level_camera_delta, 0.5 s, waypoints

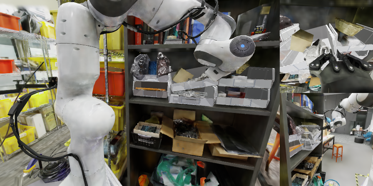R 439 85 691, 35 37 86, 93 -1 -38, 21. Camera 289, 0 27 96, 100 -1 0

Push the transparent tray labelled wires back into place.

R494489479500500500501
